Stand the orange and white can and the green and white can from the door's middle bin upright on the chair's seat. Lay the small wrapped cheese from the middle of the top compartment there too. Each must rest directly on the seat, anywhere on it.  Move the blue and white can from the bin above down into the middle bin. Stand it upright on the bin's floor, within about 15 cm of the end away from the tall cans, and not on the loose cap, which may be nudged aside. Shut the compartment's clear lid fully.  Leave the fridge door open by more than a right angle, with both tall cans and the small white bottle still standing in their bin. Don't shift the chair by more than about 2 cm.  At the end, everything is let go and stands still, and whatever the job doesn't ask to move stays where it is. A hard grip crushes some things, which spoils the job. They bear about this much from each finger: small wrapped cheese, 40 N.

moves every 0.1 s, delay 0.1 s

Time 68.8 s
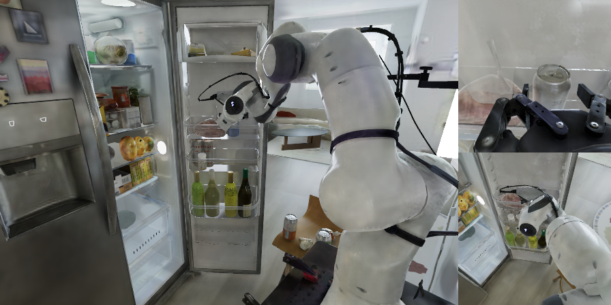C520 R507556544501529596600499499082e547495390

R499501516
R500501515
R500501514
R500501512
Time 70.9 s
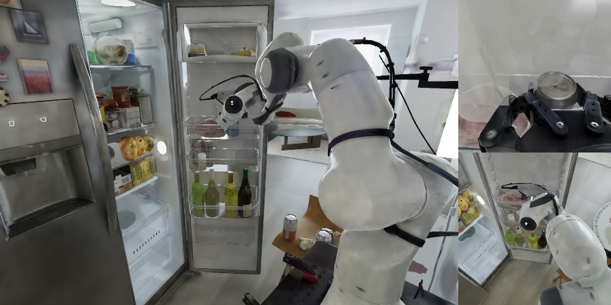C520 R507556551502529596600500498067e546500394

R500499500500500500460
R501477499501500500460
R501454498503500500490
R502431495508500500490
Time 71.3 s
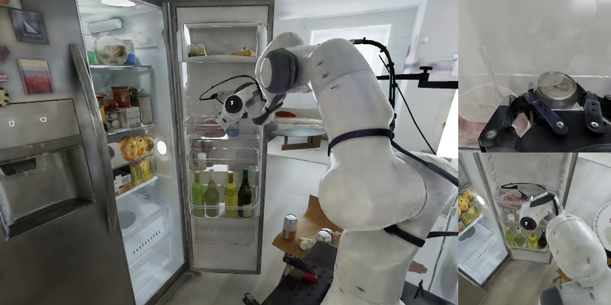C520 R507556551502530595600500498067e547500394

R504413491513500500490
R504429489512500500490
R505431481516501499490
R506434473520502500490
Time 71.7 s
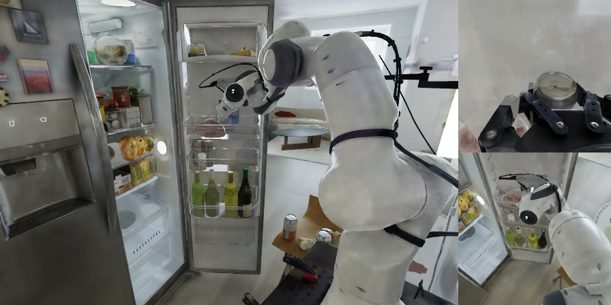C520 R507538551500521598600499500067e548495390

R507446460522503500490
R506455447523502501490
R505466441521502502490
R506476436521501502490
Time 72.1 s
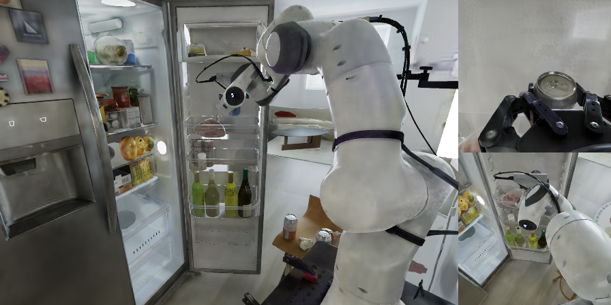C520 R508527545501504600600497499067e547488383

R506481432520500502490
R506484429521499502490
R504483442516499502490
R503486442516498502490
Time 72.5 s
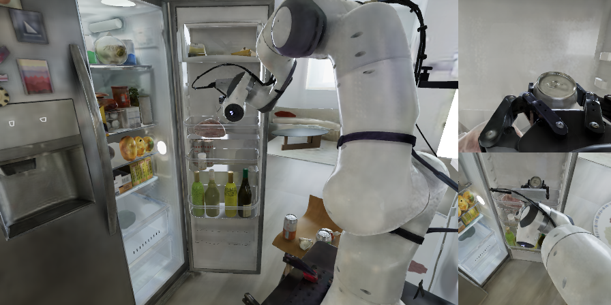C520 R509527532503488599600496496067e548481374

R502488441518498502490
R501492437520497502490
R499491447516496503490
R498496448516496503490
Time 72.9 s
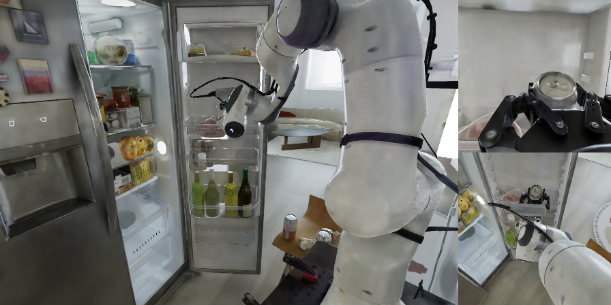C520 R510530521505477597600495494067e549478369

R498498449516496502490
R498502447518496502490
R496498455515495502490
R495503458514494502490
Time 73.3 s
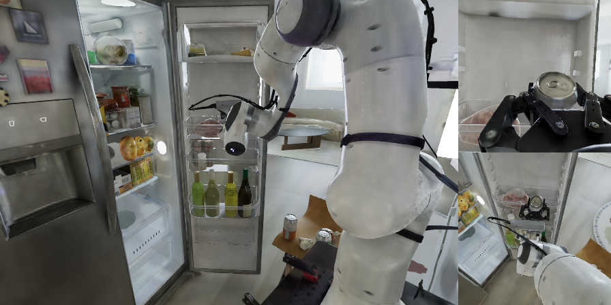C520 R511536511505468594600495493067e548478368

R494507460515494502490
R494513458516494502490
R492508465514494503490
R490512467514494503490
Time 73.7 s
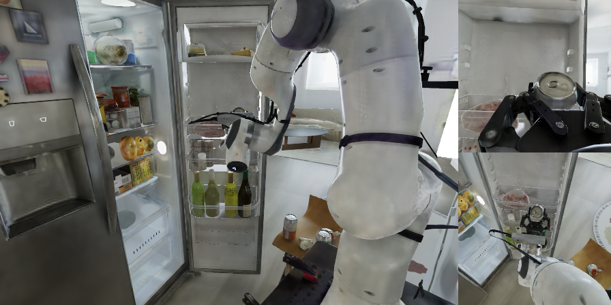C520 R513544502505460592600495492067e545480370

R491514469515494503490e474517511
R492519468516495503490e468523514
R493512473513495503490
R493515481513495503490
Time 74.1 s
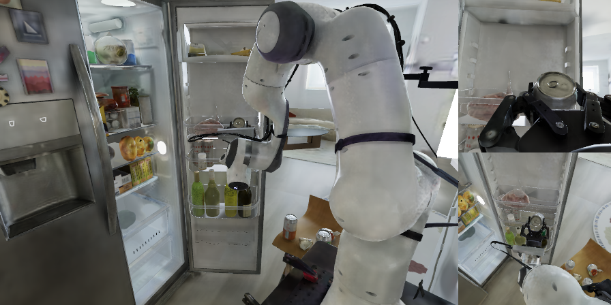C520 R512554497503453588600494493067e538486375

R494517488513495503490
R495521494514496503490
R494513496512496504490
R492515504511496504490e473537517
